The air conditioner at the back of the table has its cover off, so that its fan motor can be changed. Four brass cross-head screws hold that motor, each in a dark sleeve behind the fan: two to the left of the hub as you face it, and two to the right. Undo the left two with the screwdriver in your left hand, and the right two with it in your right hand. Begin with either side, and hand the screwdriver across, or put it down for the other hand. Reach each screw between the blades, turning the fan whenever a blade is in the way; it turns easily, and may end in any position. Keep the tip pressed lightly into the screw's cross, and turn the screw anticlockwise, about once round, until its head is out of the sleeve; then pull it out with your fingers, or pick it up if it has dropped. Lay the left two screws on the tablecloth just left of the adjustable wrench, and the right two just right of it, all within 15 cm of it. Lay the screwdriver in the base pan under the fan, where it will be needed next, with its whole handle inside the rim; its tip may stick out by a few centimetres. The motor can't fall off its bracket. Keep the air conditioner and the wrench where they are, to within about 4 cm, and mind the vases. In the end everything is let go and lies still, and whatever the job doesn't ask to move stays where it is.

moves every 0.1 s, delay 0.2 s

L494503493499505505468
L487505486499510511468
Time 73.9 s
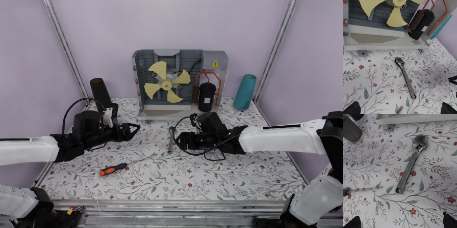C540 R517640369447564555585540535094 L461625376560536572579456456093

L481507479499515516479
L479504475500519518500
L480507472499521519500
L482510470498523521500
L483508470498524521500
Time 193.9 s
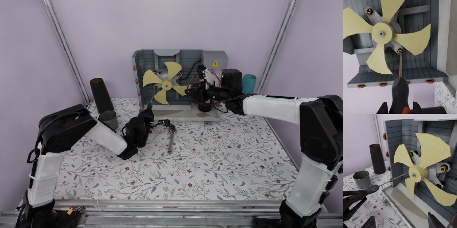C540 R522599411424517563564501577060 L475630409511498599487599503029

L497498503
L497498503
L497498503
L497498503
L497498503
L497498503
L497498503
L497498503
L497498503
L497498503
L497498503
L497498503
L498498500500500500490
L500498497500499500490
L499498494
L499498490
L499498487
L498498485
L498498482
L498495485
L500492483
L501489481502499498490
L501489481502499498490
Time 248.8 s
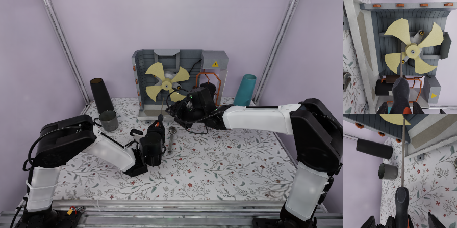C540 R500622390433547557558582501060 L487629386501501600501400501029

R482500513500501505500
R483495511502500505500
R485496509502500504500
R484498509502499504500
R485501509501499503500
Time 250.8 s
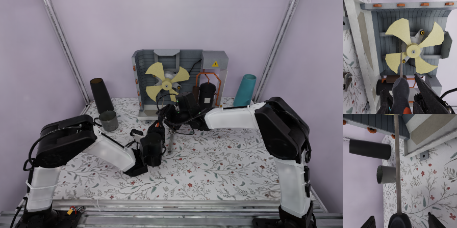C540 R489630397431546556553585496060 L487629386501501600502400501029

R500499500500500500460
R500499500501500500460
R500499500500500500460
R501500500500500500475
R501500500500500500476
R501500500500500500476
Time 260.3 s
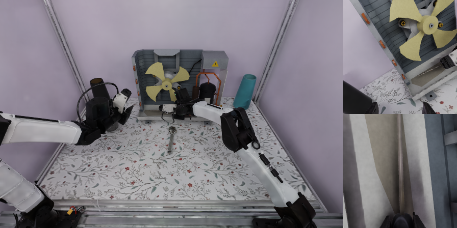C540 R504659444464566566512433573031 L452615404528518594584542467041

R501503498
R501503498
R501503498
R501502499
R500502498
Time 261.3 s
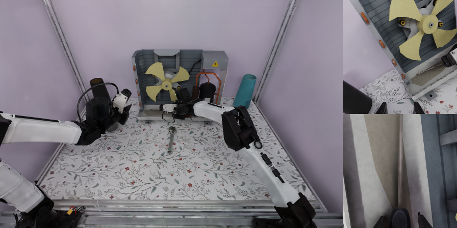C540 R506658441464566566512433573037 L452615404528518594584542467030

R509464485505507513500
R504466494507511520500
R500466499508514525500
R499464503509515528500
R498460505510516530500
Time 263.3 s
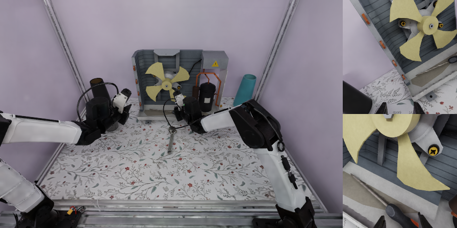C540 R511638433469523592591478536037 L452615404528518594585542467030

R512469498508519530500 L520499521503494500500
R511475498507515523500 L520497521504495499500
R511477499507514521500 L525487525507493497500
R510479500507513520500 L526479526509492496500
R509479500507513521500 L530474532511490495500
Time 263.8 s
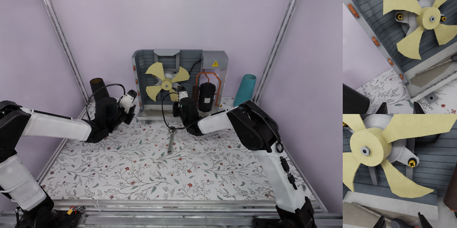C540 R512631432481512598598502519037 L455620409524520595584544469030

R507480501507513521500 L533478534511490496500
R506482501507514522500 L530481533510489497500
R507487501506513521500 L528482532510489497500
R508491502505514521500 L527481533510489497500
R508494502505513520500 L526482531509489498500
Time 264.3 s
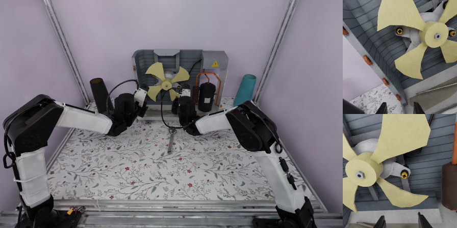C540 R513625432491504600598521507037 L467618422515511598588543481030

R508493503505513518500 L523483528508490499500
R507496501504511515500 L518485521506492500500
R507496507503508511500 L511488517504495501500
R506497512502506507500 L507489515503497501500
R506499515502504505500 L505492514501498502500
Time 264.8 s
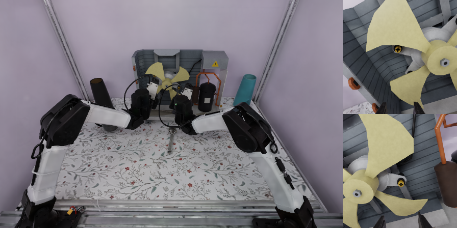C540 R514622434502500600593538498037 L475616434505502600591541495030

R506503514500503502500 L504494513
R508507513499503501500 L504496512500499503500
R509509513499503500500 L502497512500499503500
R509508513499503500500 L500497512499499503500
R507507512 L499497513499499503500
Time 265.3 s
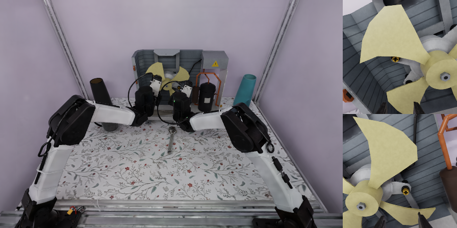C540 R513620437504498600590543497037 L478614438504500600592540496030

R505507511 L500496512499499503500
R505507509 L500496509
R505508506 L501498505499500503500
R505509504 L501498503499500503500
R505509504 L501498503500500503500
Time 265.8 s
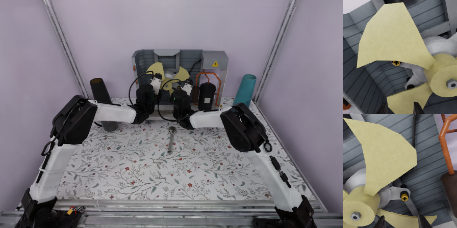C540 R514619440505498600590543496037 L478614442503500600592540498030

R505508503 L501497503
R505508503 L501497502
R505507503 L500498502
R503504502
R502501501
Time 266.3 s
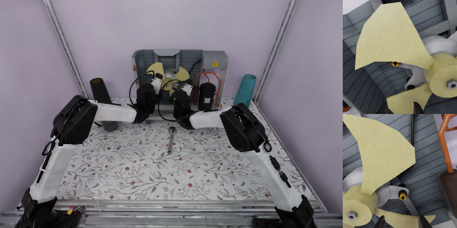C540 R514621441506499600591542495037 L478614442503500600591542498030

hold
R500498499
R500498499
R500498499
R500498499
R500498500
R500498500
R499498500
R499498500
R498504502499500502491 L497504504500501500500
R497509504498500503491 L493509508500501501500
R497513510498500502493 L493511513
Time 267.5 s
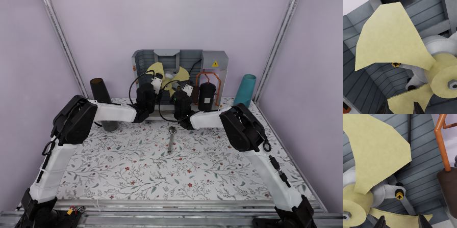C540 R515622441506499600590542495036 L478614442503500600590543498030

R498520514497500500500 L494511517
R500520517497500499500 L498505518
R503518519497500498500 L502498518
R504511520497500498500 L503495517
R503506520 L502496517
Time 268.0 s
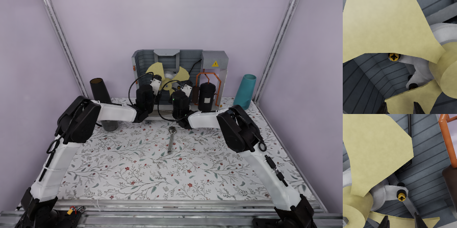C540 R514624445507499600589546494029 L476618448503501600590544497030

R502505519497499498500 L500500516
R500507517497499498500 L499503516
R500507515496498498500 L500502514
R500506513496498497500 L500498512
R498507510496498497500 L502491508
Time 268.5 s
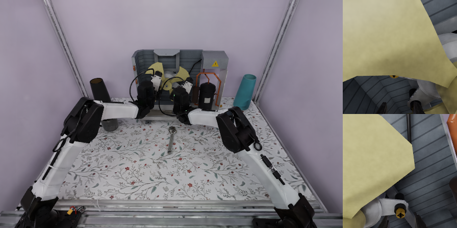C540 R515623452508498600588546494029 L477616455503499600591542498030

R497506507497499498500 L502486505
R496509505497499498500 L502486502
R495516503496499497500 L503488500
R494519502497499497500 L504491500
R494519501497499498500 L504491499
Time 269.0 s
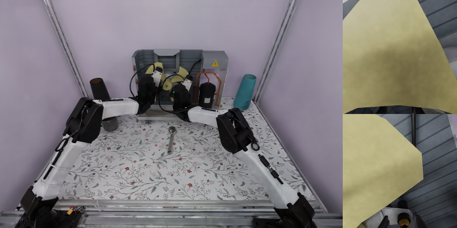C540 R515621455508498600588546494029 L477612458503499600591542497030

R494517500497499498500 L504492499
R495513500 L504498498
R496507501 L504502499
R497505503 L504502501
R497506504 L503501503
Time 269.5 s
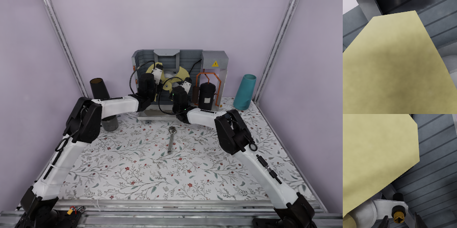C540 R514626456508500600589545493029 L478609458503500600590543497030

R497508505 L503500504
R497510504498499498500 L503499503
R497510504497499498500 L502498502
R498510502497499498500 L501497501
R498508502498499498500 L500496500
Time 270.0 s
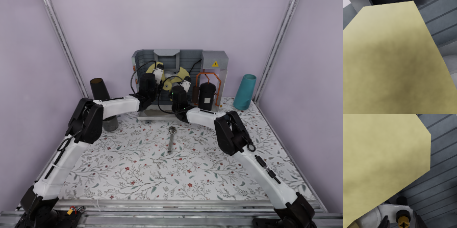C540 R513625457508499600589546494029 L479610459503501600590543497030

R499508501 L500497500
R499508501 L500497500
R499507501 L500496500
R499506501 L501497500
R500504501 L500497500
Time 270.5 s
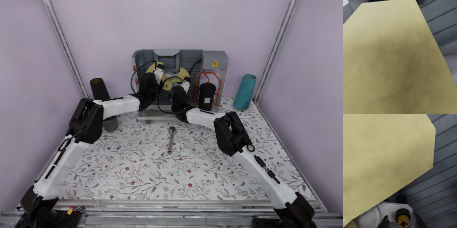C540 R513626458507500600589545494029 L479610460503501600590544497030

R500503501 L500497500
R501502500 L500498500
R501502500 L500498500
R501502500
R501502500
R501502500
R501502500
R501502500
R501502500
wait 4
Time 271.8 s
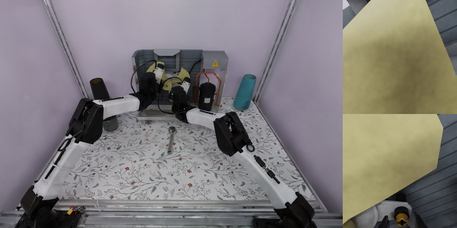C540 R513626458507500600589544494029 L479609460503501600590544497030

R500501500499500500495 L500498500501500500495
R500501500499500500495 L500497500501500499495
R500501500500500500494 L500497500501500499494
R500500500500500500494 L500498500501500499494
R500500500500500501494 L500499500501500499494
R500500500500500500494 L500499500501500499494
R500500500500500500494 L500500500501500500494
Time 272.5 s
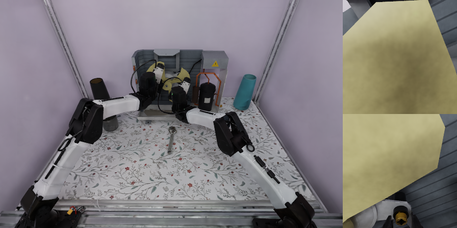C540 R513627458507501600590544493020 L479609460503500600590544497021

R500499500500500500494 L500500500500500500494
R500500500500500500495 L500501500500500500494
R500500500500500501495 L501502499499500500495
R500499500500500500495 L501502499499500500495
R500500500500500500495 L501502499499500501495
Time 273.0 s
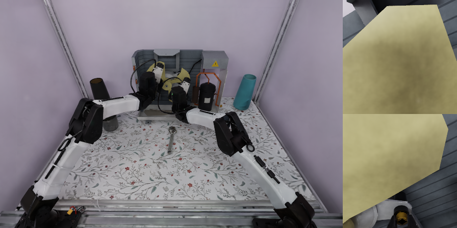C540 R513627458506501600590544494013 L478608460503499600590543497013

R500500499500500500507 L501502499499500501495
L501502499499500501507
L501502499
L501502499
L501502500
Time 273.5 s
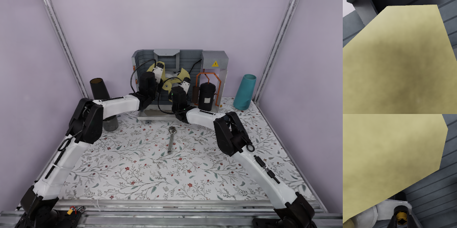C540 R513627458506501600590544494012 L478608460503499600590543497013

L500502500
L500502500
hold
R500499498 L500501499
R500498497 L499500497
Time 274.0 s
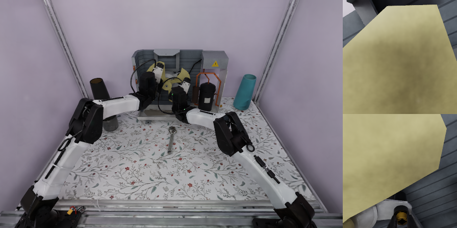C540 R513627458506500600589545494012 L478608460503499600590543497013

R499498494 L499500495
R499498492 L498500493
R500498490 L497500491
R503498490499504500500 L497500489
R503498488499505500500 L498500486
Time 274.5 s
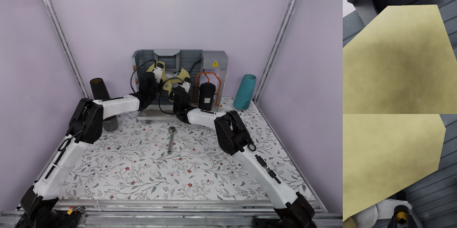C540 R513627458503500600589545497012 L478608460503498600590543498013

R503498487499505500500 L498500485
R503498489499505500500 L498500487
R503497490499505500500 L498500487
R503497490500504500500 L498500486
R503497489500504500500 L498500485
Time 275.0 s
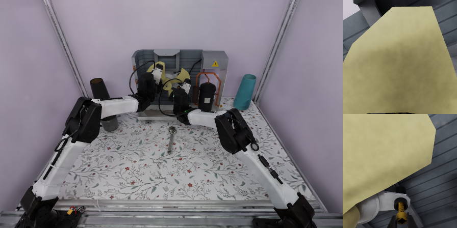C540 R513627454503501600590544497012 L478608457505498600590543496013

R502495492500503500500 L498499487
R502493495500503500500 L498499490
R502493497501503501500 L499496492
R502491498 L499496492
R501490498 L499496492
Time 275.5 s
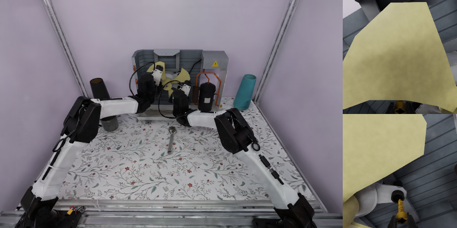C540 R513629452505502600590543495012 L478609456504499600590543497013

R499483499503501502500 L499496492
R499481499504501503500 L499496493
R499482500504500503500 L499496495
R498482500504500503500 L499493498
R497482500504500503500 L498486500503500497500
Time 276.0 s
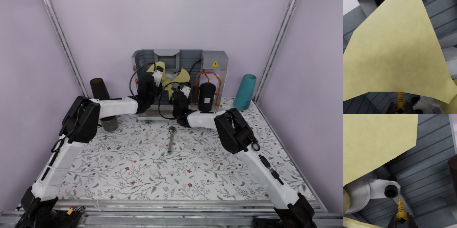C540 R514631452507504600591541492012 L478611454503502600589545496013

R497482500504500503500 L498482500504500497500
R497483500503500503500 L498483500504500497500
R498487500503499502500 L499485500504500497500
R499491500 L499490501503500497500
R501494500 L499494502503500498500
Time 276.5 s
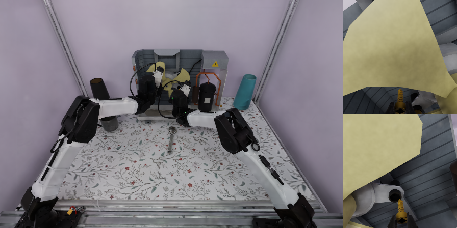C540 R514629452507502600590543492012 L478610453503502600589545496013

R501496500 L500497502
L500498502
hold
R501505500 L500501501
R501507500 L501502501
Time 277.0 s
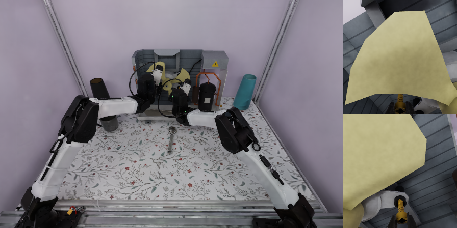C540 R513625452507500600589545494012 L478608453503499600590543497013

R500507500 L501503501
R500507500 L501503501
R500507500 L501504501
R500507500 L501505501
R499506500 L501506501
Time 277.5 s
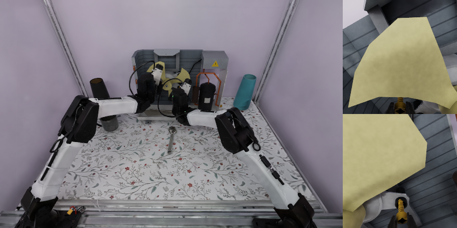C540 R513625451507500600589545494012 L478607453503498600590543498013

R499504500 L500506501
R499503500 L501506501
R500503500 L500506501
R500503500 L501506500
R500503500 L500506501
R500502500 L501506500
R500502500 L500506501
R500502500 L500506501
R500502500 L500505501
R500502500 L500505500
L501505500
R499502485 L500505487
R498502471 L499505473
R499499458 L497505461
R494484452504501503500 L498488451
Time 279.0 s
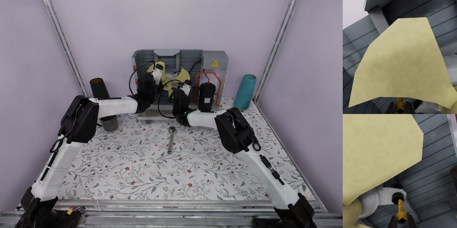C540 R514629450507503600590543493012 L478609453503499600590544498013

R495472464507502506500 L500462459506500495500
R498476467505499503500 L500460460505502492500
R504487470502496500500 L498471461502503490500
R508502469497492494500 L497496460495505490500
R507505472495489491500 L501510461490506488500
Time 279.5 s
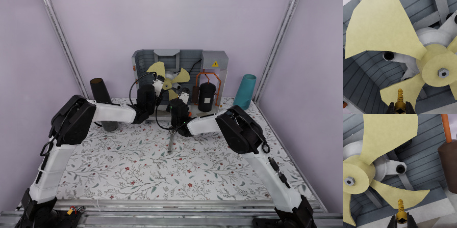C540 R511631434502505600592540496012 L479616439505505600588547493013

R501500482497489494500 L504506470492506489500
R498501483496488493500 L506512472489507489500
R498505483495487492500 L507516472488509488500
R500507484495488492500 L506514474488509489500
R501510482494487490500 L508517471487510489500
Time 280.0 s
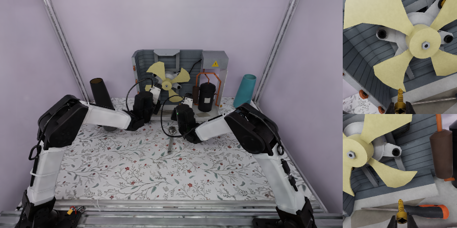C540 R514635423492514599595531503012 L478624429510515598590540484013

R502512482493487489500 L510519469486510488500
R503513485493489489500 L509515472488509489500
R504515484492488489500 L510518470486510489500
R504516483492487488500 L510520469486510488500
R505516484493488489500 L508515472487509489500
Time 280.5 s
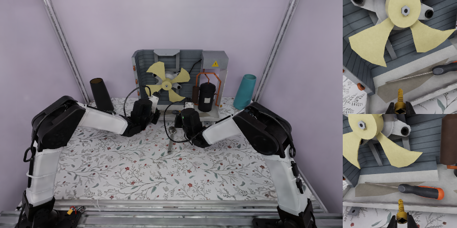C540 R514640415478524595596521517012 L480636421521530593591529470013

R505517483492487488500 L509518471486509489500
R503518481492486487500 L511519470486510489500
R504516484493489489500 L509513474488508490500
R504520484492488488500 L509518474488508490500
R503524486492488489500 L510518477489508490500
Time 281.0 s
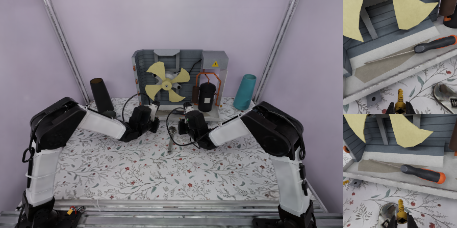C540 R515646408468536587595511530012 L482648413532543585590515458013

R504521490493491490500 L508513481492506492500
R504525493496494493500 L507515485495504493500
R503524496498497496500 L506516490498502494500
R503525498 L505520491499502495500
R502521501 L504520491498501497500
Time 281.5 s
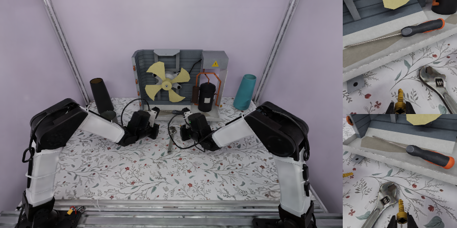C540 R516652403463547580591504540012 L483654407540549578588505452013

R501522503 L503517492498501498500
R501524503 L504510494499501497500
R501525503 L504509495500501497500
R501525503 L503511494499501497500
R501524503 L502513494
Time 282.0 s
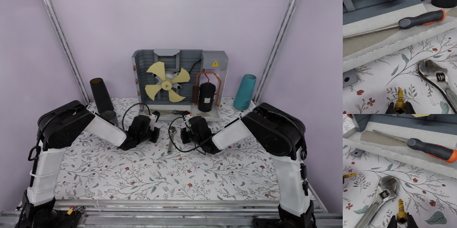C540 R517656402462547580591504541012 L484660407541549577587504452013

R501522503 L502512493
R501523503 L502512493
R502520502 L501510493
R502518502 L501507493
R502515502 L501505493
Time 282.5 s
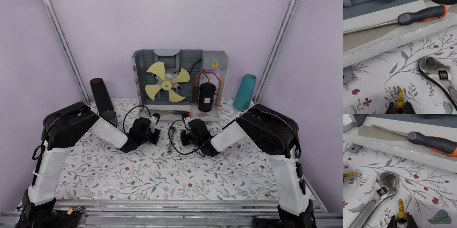C540 R517660402462547580591504541012 L484664407541548577587504451013

R501513503 L502503494
R502514502 L501504493
R502514502 L501504493
R502513502 L501504494
R501508502 L502502496
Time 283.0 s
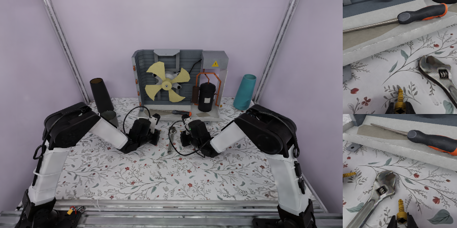C540 R517662402462547580591503542012 L484664406541548577587503451013

R500500502 L502499498
R500497502
R500498502
R500498502
R500498502
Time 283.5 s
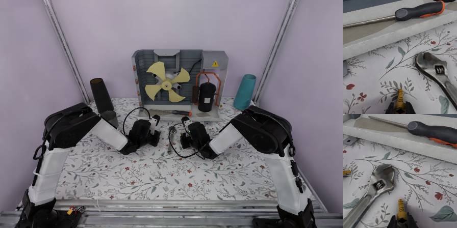C540 R517665402462548579591503542012 L484665405543548576587501451013

R500498501
R499498501
R499498501
R499498501
R499498501
R499498501500500500518 L500500501500500500517
R499498501500500500518 L500500500500500500517
R499498501500500500514 L500500501500500500514
R499498501 L500500501
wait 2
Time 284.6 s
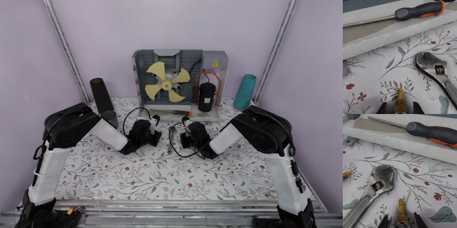C540 R517665402462547580591503541029 L484665405543548576587501451029

hold
L500500500
hold
R500486499 L500483501
R500470499 L500467501
R498452504503500500500 L501455506502497498500
R494433510507501500500 L503440513505494495500
